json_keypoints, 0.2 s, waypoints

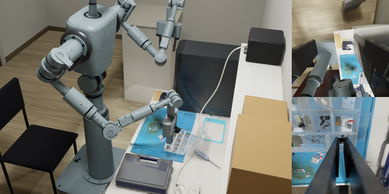R 469 -97 52, 0 0 -100, 1 -100 0, 7. L 267 484 313, -3 -2 -100, 100 -3 -3, 88. Camera 836 -1473 1315, -28 77 -56, 94 34 0
{"right": {"points": [468.5, -96.9, 171.7, 468.6, -83.7, 51.7, 468.8, -110.6, 51.8]}, "left": {"points": [271.1, 486.1, 432.4, 321.3, 482.1, 310.9, 213.6, 485.5, 314.1]}}

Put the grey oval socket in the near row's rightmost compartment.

{"right": {"points": [469.6, -97.5, 170.5, 469.2, -86.5, 50.5, 469.3, -108.3, 50.5]}, "left": {"points": [270.9, 486.3, 432.3, 321.1, 482.3, 310.7, 213.6, 485.8, 313.9]}}
